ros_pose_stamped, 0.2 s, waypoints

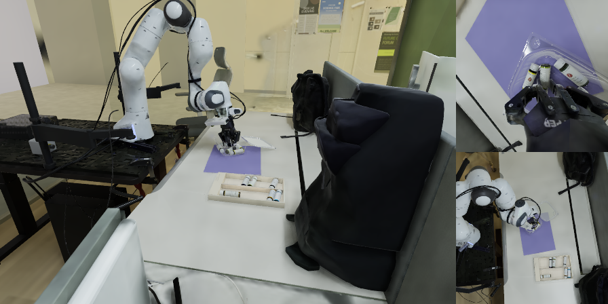R 475 65 24, 22 -13 -97, -84 47 -26, 22. Camera 682 -1194 570, -16 90 -41, 98 18 0
pose: {position: {x: 0.4754, y: 0.0649, z: 0.0243}, orientation: {x: -0.503, y: 0.854, z: -0.114, w: 0.064}}
gripper: {position: 0.0225}

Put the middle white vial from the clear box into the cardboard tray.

pose: {position: {x: 0.4626, y: 0.0633, z: 0.0703}, orientation: {x: -0.496, y: 0.860, z: -0.107, w: 0.059}}
gripper: {position: 0.0000}
